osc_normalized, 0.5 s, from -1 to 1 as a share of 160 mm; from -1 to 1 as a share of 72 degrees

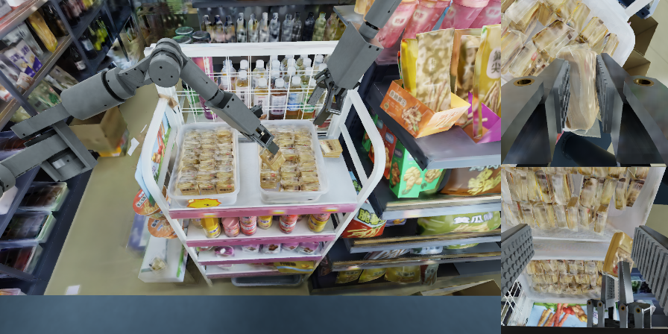R 542 -168 275, -1 31 -95, -100 -4 -1, 67. L 489 -56 202, 3 -61 -79, -74 -55 40, 16. Base. Head 0 52. Camera 56 -6 666, 62 0 -79, 0 -100 0

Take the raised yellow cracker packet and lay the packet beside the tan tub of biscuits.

[-0.138, 0.361, 0.087, 0.159, 0.003, -0.008, -0.71, 0.100, 0.047, 0.124, -0.121, 0.147, 0.388, 0.67, 0.000, 0.000, 0.000, 0.000, 0.000]
